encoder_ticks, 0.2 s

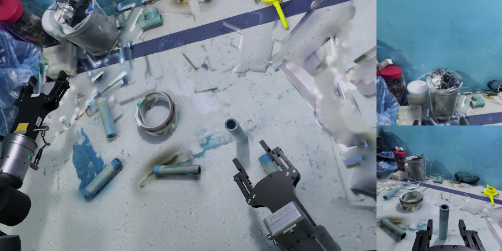R joints 25 74 -116 -120 9 -42 -66, 245 -168 114, 90 42 -13, 42 -91 0, 44. L joints 22 8 -1 -120 -8 23 -6, 465 214 147, 95 -15 -28, -14 -99 3, 70. Camera 126 -244 685, 31 28 -91, -10 -94 -33
2332,2894,733,679,2151,1569,1291,44,2295,2139,2037,688,1955,2315,1977,70

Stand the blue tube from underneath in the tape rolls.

2342,2864,743,706,2183,1570,1305,44,2295,2139,2037,688,1955,2315,1977,70
